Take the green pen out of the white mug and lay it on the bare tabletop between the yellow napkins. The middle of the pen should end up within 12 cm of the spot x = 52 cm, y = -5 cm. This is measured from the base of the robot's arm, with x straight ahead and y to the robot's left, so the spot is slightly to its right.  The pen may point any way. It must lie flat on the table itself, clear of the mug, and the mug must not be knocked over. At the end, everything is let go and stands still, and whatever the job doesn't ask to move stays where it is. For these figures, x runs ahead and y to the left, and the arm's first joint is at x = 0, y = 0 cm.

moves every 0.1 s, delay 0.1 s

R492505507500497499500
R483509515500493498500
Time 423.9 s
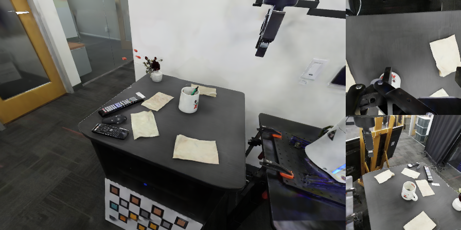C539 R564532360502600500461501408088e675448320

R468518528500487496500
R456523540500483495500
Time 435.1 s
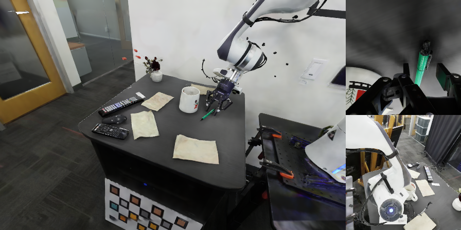C539 R551612390460581458572500431043e613461363

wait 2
R501491502
R503483503
R505467505500500499540
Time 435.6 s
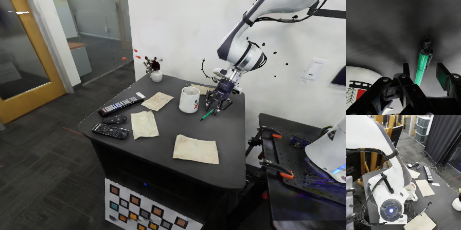C539 R551612391460581458572500431043e614461363

R509453506500500499540
R512441507500501498540
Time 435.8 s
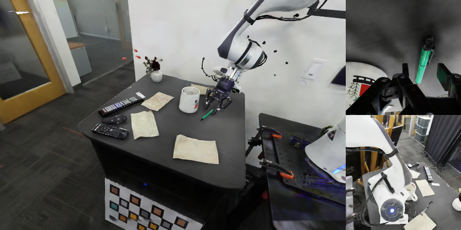C539 R550609392459581458573501432050e615460363

R514434505500502498534
R516440501500502498525
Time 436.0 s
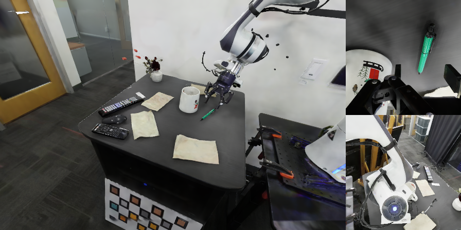C539 R550602394459581458573501432068e619457360

R516447498500502498516
R515466495499502497507
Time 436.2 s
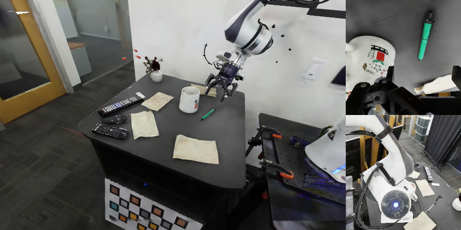C539 R551593396458581458573502432085e624453356

R513481493499501497500
R512492493499501496500
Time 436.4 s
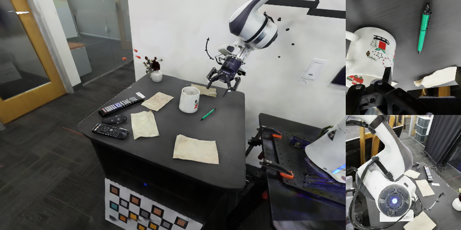C539 R551588396458581458573503432088e627451354

R511497493499501496500
R510497494499501496500
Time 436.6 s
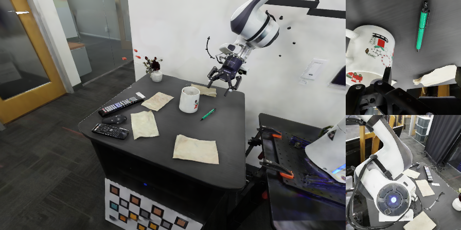C539 R552587395458581458573502432088e628451353

R509497495499501497500
R506496496
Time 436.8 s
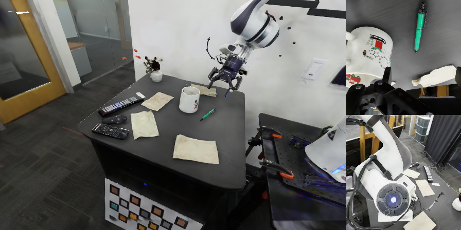C539 R553587395459581458573501432088e628451353

R504495497
R502496498
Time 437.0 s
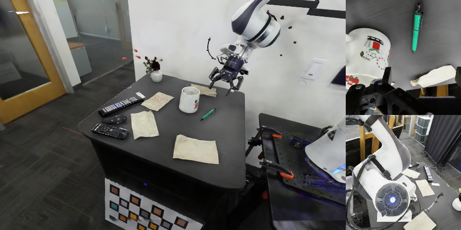C539 R554587395460581457573500431088e628450353

R500498498
hold
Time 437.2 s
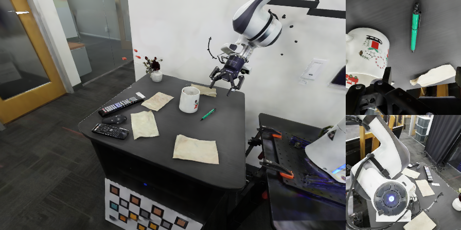C539 R555586394460581458572500431088e629450352

hold
R499502501
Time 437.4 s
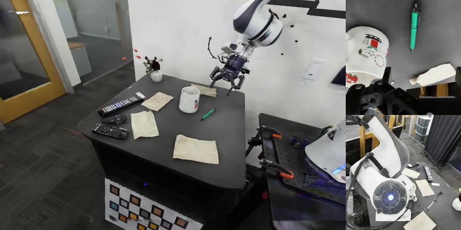C539 R554586394460581458572500431088e630450351

R499502502
R499502502
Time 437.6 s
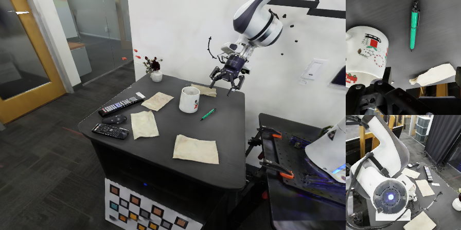C539 R555586394460581457572500431088e629450351

R499502502
R499502502
R499502502
R499502502
R499502502
R499502502
R499502502
R499501502
R499501502
R499500502
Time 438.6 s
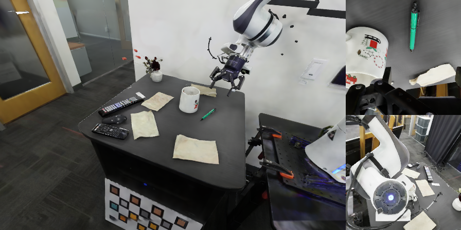C539 R555586394460581457572499431088e629450352

hold
hold
hold
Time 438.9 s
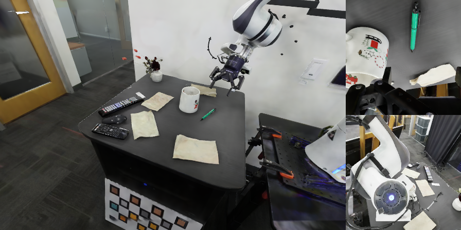C539 R554586394460581457572499431088e629450352

hold
hold
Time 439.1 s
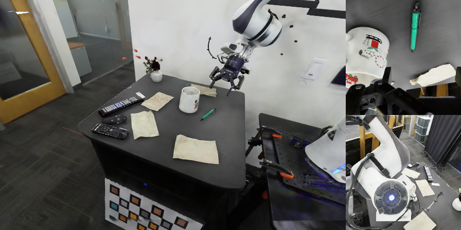C539 R554586394460581458572500431088e629450352

hold
hold
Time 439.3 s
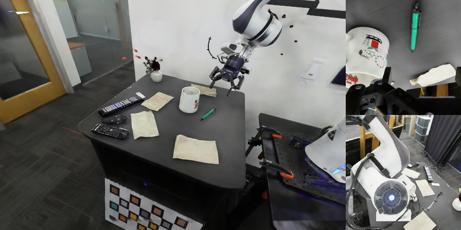C539 R554586394460581458572500431088e629450352

hold
hold
